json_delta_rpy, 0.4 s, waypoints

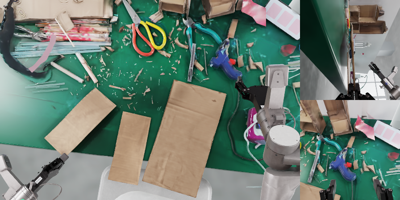R 462 -224 176, 79 14 -59, 17 -99 -1, 70. L 189 294 20, 82 -58 0, 0 -1 100, 2. Camera 110 18 1125, 26 4 -97, 15 -99 0

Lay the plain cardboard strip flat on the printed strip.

{"left": {"position": {"x": -36.7, "y": -40.9, "z": 5.6}, "rotation": {"roll": -0.3, "pitch": -0.1, "yaw": 5.2}, "grip": 0.00}}
